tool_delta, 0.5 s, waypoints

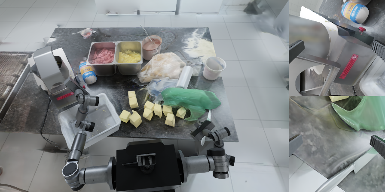R 358 1197 500, -6 83 56, 77 -31 55, 92. L -480 863 677, -43 52 74, 55 80 -23, 90. Camera 1313, -2 83 55, 100 3 0

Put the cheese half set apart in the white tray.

R500500500 L601626560477499465501
